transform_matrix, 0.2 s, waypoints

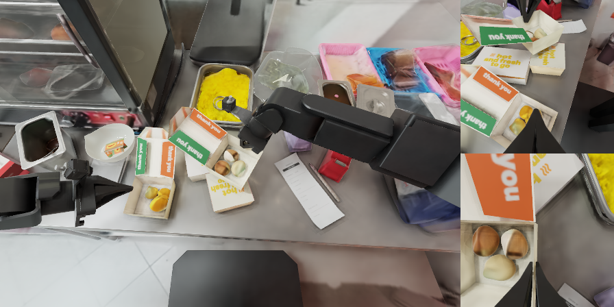R 513 -12 127, 8 35 -93, 87 -49 -11, 3. L 369 247 176, 33 -77 -55, -93 -38 -2, 0. Base. Camera 220 27 595, 49 0 -87, 0 -100 0
right matrix: 0.491 0.867 0.080 0.513 0.800 -0.486 0.351 -0.012 0.343 -0.108 -0.933 0.127; gripper: 0.003
left matrix: 0.190 -0.926 0.325 0.369 -0.520 -0.376 -0.767 0.247 0.833 -0.024 -0.553 0.176; gripper: 0.000
base: 0.000 0.000 0.000

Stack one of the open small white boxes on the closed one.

right matrix: 0.377 0.926 0.028 0.506 0.865 -0.363 0.345 -0.009 0.330 -0.106 -0.938 0.123; gripper: 0.002
left matrix: 0.191 -0.927 0.323 0.368 -0.518 -0.375 -0.769 0.246 0.834 -0.021 -0.552 0.175
